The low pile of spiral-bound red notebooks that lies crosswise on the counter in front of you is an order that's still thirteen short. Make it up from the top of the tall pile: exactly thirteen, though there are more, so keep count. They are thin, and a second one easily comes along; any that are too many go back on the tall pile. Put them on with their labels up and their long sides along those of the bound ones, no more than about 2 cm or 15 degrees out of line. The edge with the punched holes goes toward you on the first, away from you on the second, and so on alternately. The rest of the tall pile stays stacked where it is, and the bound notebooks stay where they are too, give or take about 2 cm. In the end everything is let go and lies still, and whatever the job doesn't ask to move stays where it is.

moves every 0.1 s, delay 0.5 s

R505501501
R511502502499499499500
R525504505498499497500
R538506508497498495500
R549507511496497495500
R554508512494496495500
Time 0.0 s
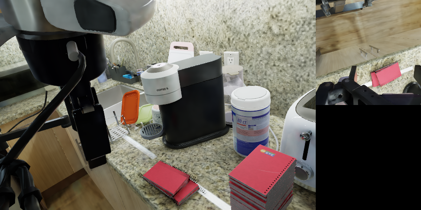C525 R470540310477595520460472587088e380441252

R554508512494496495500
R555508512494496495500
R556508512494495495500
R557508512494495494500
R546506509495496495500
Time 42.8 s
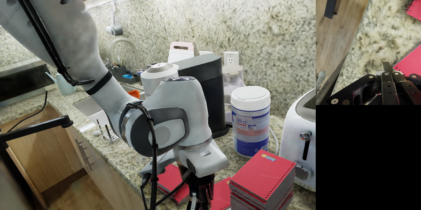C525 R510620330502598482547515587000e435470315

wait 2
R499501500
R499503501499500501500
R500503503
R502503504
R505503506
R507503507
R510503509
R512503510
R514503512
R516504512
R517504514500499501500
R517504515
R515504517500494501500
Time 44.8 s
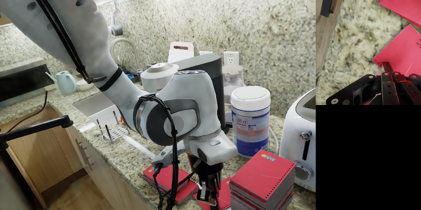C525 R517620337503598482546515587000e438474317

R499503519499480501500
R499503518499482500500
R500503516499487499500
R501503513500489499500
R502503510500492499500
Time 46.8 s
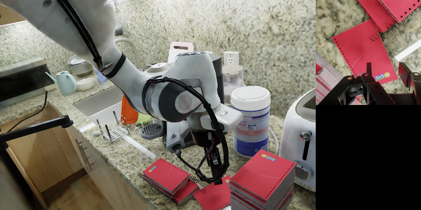C525 R524614357505600492503508600051e441475315

R505510510503495503500
R505510509502495503500
R505510509502495503500
R504509508502495502500
R502508507501496502500
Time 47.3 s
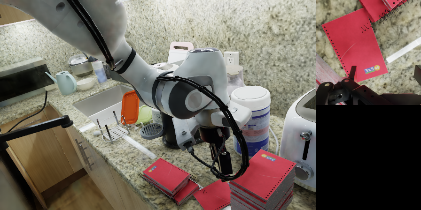C525 R527614360502600496497504600088e445478314

R501506505501497502500
R500505504501497502500
R500504504501497501500
R499504503501497501500
R499503503
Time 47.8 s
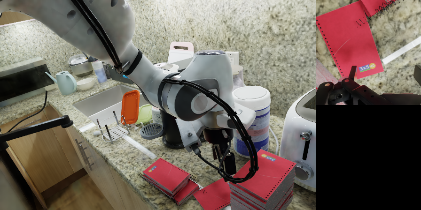C525 R529616363501600499493501600088e448481313

R499503502
R500501501
hold
hold
hold
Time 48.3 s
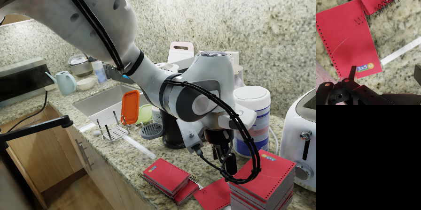C525 R529617363500600500492500600088e448482313

hold
R498497496498506500460
R495494492497511499460
R489490483496518498460
R483487474495523497460
R473486464494525497460
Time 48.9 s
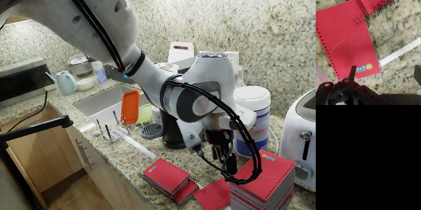C525 R529618364500600500490500600088e448482314

R466486458494525496460
R469486463495520496460
R468487461496519495461
R468489458497520495471
R470490460497518495480
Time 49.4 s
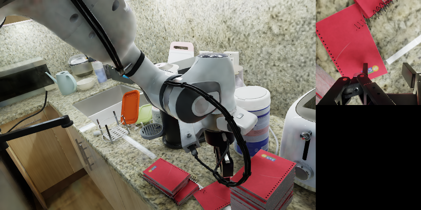C525 R528618361499600498505502600052e447481314

R470491458497519495490
R472492461497519495500
R474492465497518495500
R479496470497519495500
R483498475498520494500
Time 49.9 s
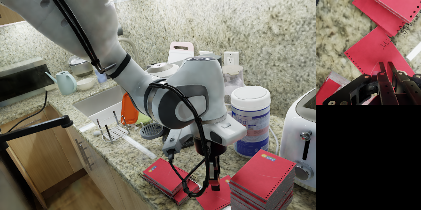C525 R520617348499600491529509595005e441474315

R487500480498519494500
R491501485498516495500
R494503490498513495500
R497504493498511495500
R498505494498508495500
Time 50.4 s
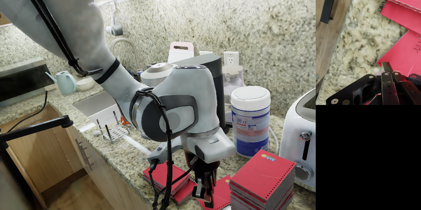C525 R513617337499599486546513588000e437470314

R498506494499506496500
R499507495499504496500
R500506496500503496500
R501504497500503496500
R501502498500503496500
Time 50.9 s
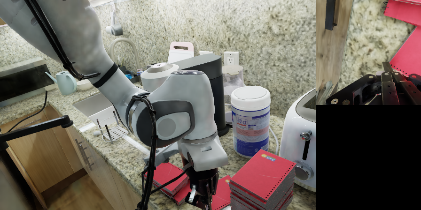C525 R511619333498599483561514578000e436470316

R501501498500502496500
R502500499500502496500
R502500499500502496500
R500500498500502497500
R498500497
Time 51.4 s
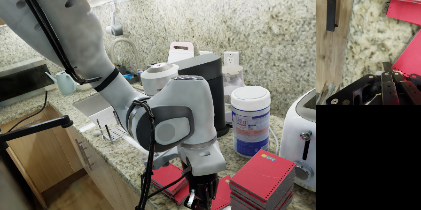C525 R510621332498598483563515576000e436471317

R498499496
R498499497
R499498498
R499498500
R500498500
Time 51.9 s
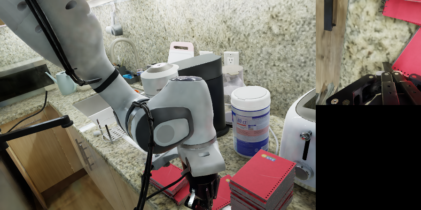C525 R511622332500599483565513575000e436472317

R500498501
R499498501
R500499502
R500500504
R502500505
R503501506
R506501507
R509501509
R512501510
R515502511
R517504511
R518506510
R519507509498499502500
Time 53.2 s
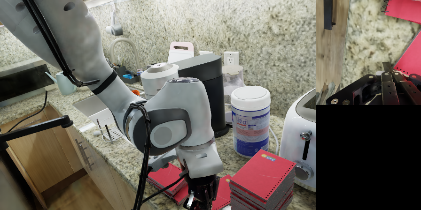C525 R511622332501598483565512575000e435472318

R520508509498497502500
R519508510498492502500
R518507511498487502500
R515507513498480503500
R512507515498476503500
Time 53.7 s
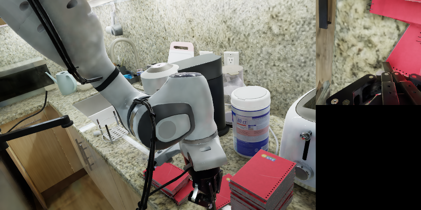C525 R515620335503599484565510576000e436473318

R507507517499473503500
R505507518499471503500
R504507519499471502500
R503506520500472501500
R500506520500476501500
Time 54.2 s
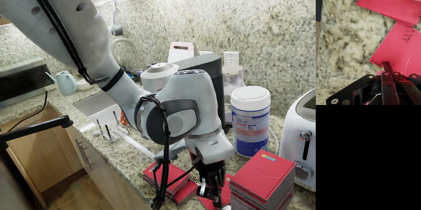C525 R519620339506599484556510582000e437475319

R498506520500479502500
R497506517500484502500
R496506516500487502500
R497506512500491502500
R498506510500493502500
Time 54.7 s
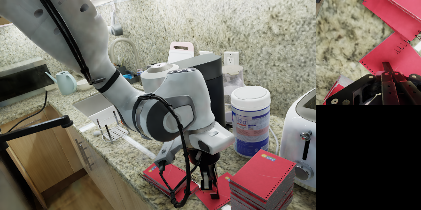C525 R519621346510598485527512596000e437475320

R499500508500495502500
R499495507500496502500
R502488509501494503540
R505483510502492504540
R510482514503489506540
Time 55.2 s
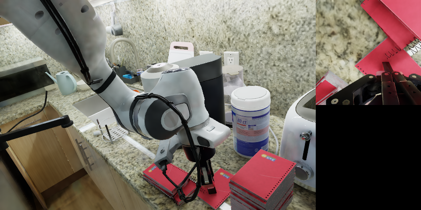C525 R518621350512598486513513598000e437476320

R515483517504488507540
R519489521505487509540
R521494522504487509540
R517499519504489508540
R516505518503491507540
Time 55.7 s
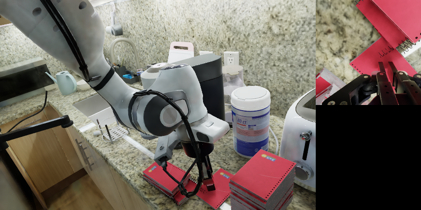C525 R518618353512599488508511599016e437475319

R514511516503492507532
R512513515502492507523
R512513514502493506515
R511512512502494505506
R510512510502495505500
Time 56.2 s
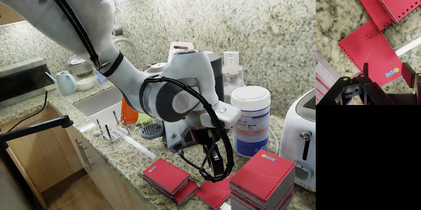C525 R524613359507600495495505600060e441474315

R509512509502495505500
R509513509502495505500
R508511508501495505500
R507510506501496504500
R506508505501497504500
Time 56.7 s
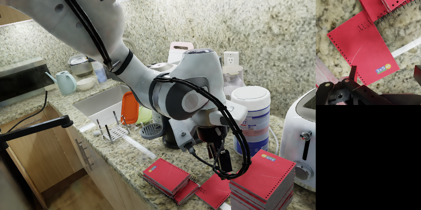C525 R526615363504600498488503599088e445478314

R505507504501498504500
R504506503501498504500
R504505503500498504500
R504504502500499503500
R504503502
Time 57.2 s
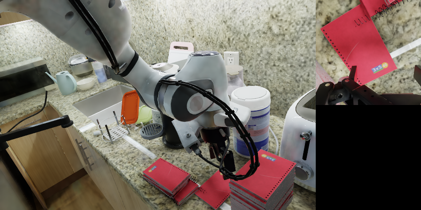C525 R528617365503600499485501599088e447481314

R502502502
R501501502
hold
hold
R499499499
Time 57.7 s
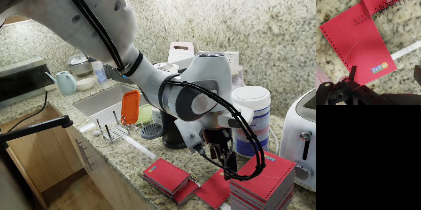C525 R529618365500600499483501599088e448482314

R499499499
R499499499
R499499499
R499499499
R499499499
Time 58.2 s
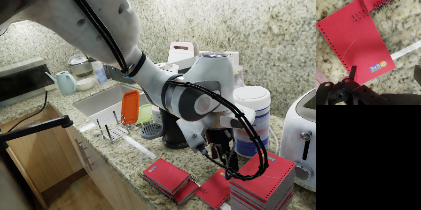C525 R529619366499600500483500599088e449484314

R499499499
R498499497500498499500
R497500496500496499500
R495501492500491499500
R493502488500486499500
R491503484500482499500
R491502481501479499500
R491500479501477498500
R490499479502476498500
R492496484502482498500
R491496486501483498500
R491496487501484498500
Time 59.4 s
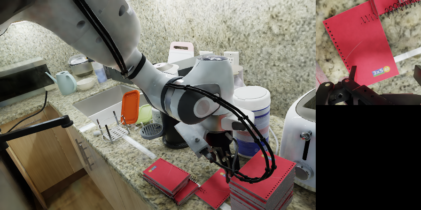C525 R528620364498600499470501596088e450484313

R492496490501487497500
R493496491501489497500
R494495492501490497500
R496497494502493497500
R497499495502495498500
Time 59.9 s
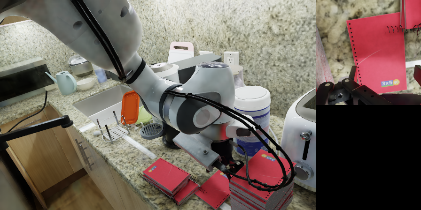C525 R526622358497600499451500587088e451482310

R498501496501497498500
R498501497501497498500
R499502498501498497500
R499502498501498497500
R500502498501498497500
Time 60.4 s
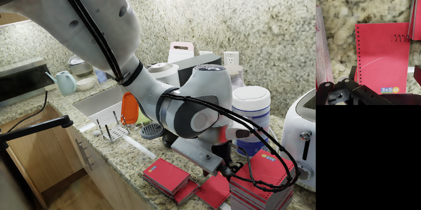C525 R524623356498600499441500580088e451480309

R500501498501498497500
R501501498501498497500
R501501498501498497500
R501500498501498497500
hold
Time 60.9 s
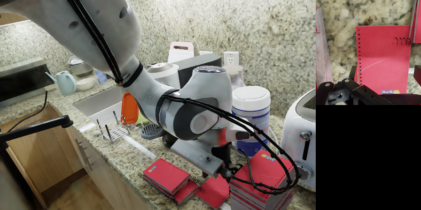C525 R523623356497600499440499580088e451480308

R499499498501499499478
R499498499501500500478
R499497499500500500481
R499497500500500500490
R499499500500500500490
R499499500500500500490
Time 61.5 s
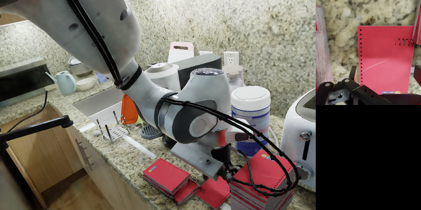C525 R524624355499600499438500579088e451480308

hold
hold
R502499502
R503499503
R508499506
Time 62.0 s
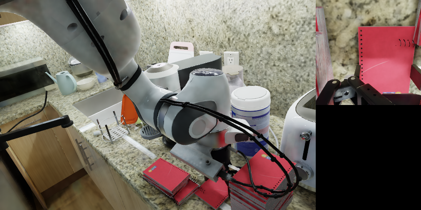C525 R524624355500600500438500579076e452480307

R512500509
R517500513
R521501516
R521502517499502501490
R519505516499504502490
R515504516498509502490
R510501516499514502490
R501490516499519502490
R493480516499524502490
R481470514498527502490
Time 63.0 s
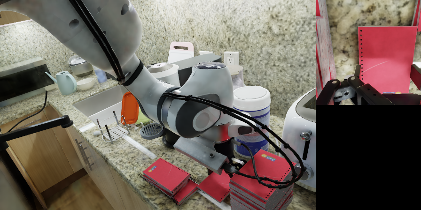C525 R528621358501600501438500579076e452480307

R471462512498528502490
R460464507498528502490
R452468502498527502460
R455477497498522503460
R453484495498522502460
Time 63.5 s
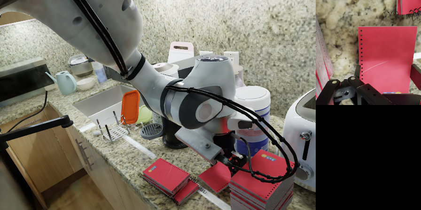C525 R529617362501600502453499588076e450480309

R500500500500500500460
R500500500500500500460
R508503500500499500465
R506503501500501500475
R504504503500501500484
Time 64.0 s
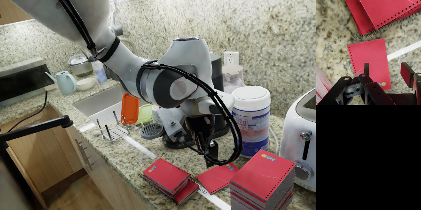C525 R517606367501600501481499598049e441470310

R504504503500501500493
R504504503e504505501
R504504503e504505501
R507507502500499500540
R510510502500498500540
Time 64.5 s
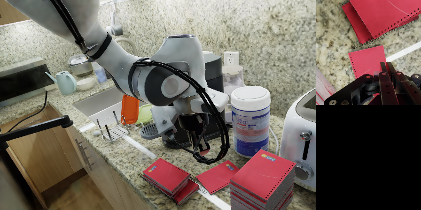C525 R514605366501600501483499598006e439468310

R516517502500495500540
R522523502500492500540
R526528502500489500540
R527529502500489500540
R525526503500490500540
